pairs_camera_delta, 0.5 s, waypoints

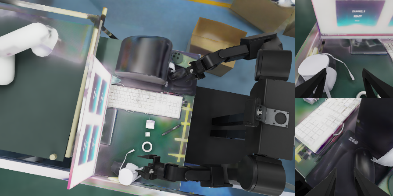R 210 -111 1206, -60 41 69, -45 -88 14, 29. L -40 308 1034, -89 -10 44, 18 -97 14, 62. Camera 1260, 1 -15 -99

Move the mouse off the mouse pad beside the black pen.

R: position x=+4 y=-41 z=+15 rotation rx=+0.8 ry=+0.8 rz=+0.2 grip=+2 | L: position x=+0 y=+0 z=+1 rotation rx=-0.1 ry=+0.1 rz=+0.1 grip=+1
